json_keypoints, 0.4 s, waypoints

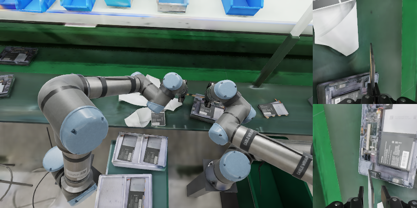R 383 -311 179, 50 -4 -87, -85 15 -50, 29. L 414 -196 159, 43 -34 -84, 85 -15 50, 5. Camera -193 -28 975, 54 0 -84, 4 -100 3
{"right": {"points": [323.3, -306.8, 282.6, 404.1, -315.1, 190.9, 362.2, -307.5, 166.4]}, "left": {"points": [362.9, -155.2, 259.5, 425.0, -197.5, 165.1, 403.6, -193.7, 152.7]}}

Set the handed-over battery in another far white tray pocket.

{"right": {"points": [289.9, -339.2, 275.7, 381.8, -352.9, 192.1, 323.4, -341.1, 155.3]}, "left": {"points": [249.0, -118.6, 274.0, 319.3, -139.5, 178.5, 301.9, -142.1, 168.4]}}
